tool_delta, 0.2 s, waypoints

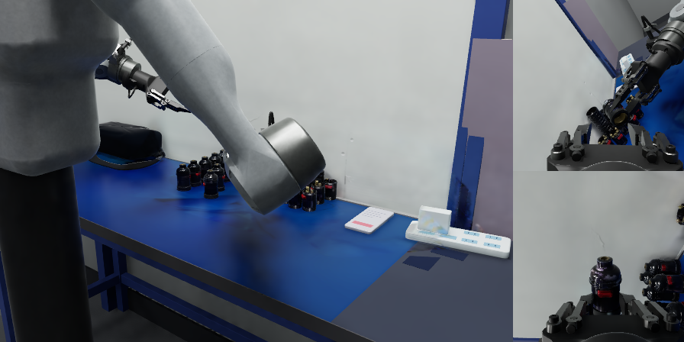R -55 303 1254, -17 3 99, 6 100 -2, 34. L -169 232 1295, 90 36 -24, -42 55 -72, 51. Camera 475, 0 31 95, 100 0 0

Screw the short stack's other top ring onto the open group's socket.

R496517489489497456486 L498523447506501462501
